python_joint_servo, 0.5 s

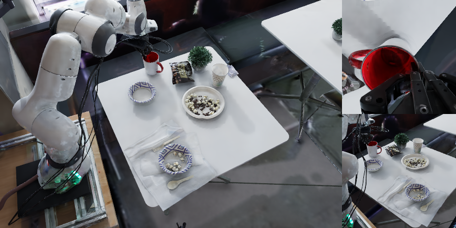R joints 36 40 13 -94 -16 132 16, 477 492 96, 4 -4 -100, -67 74 -6, 6. Camera 219 -604 1115, 21 54 -82, 93 -36 0
arm.servo_j([0.620, 0.694, 0.227, -1.644, -0.285, 2.310, 0.277])
arm.gripper.move(0.006)

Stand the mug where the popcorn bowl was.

arm.servo_j([0.618, 0.669, 0.231, -1.649, -0.282, 2.281, 0.275])
arm.gripper.move(0.000)
